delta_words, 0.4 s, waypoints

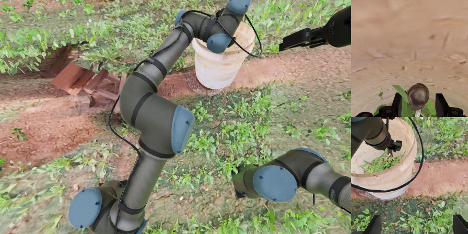R 344 326 349, -6 85 52, 99 1 10, 88. L 211 599 643, 3 93 36, 100 -1 -7, 45. Camera 775, -3 93 37, 100 3 0

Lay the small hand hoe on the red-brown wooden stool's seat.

L left 1 down 2 away 1 close 45
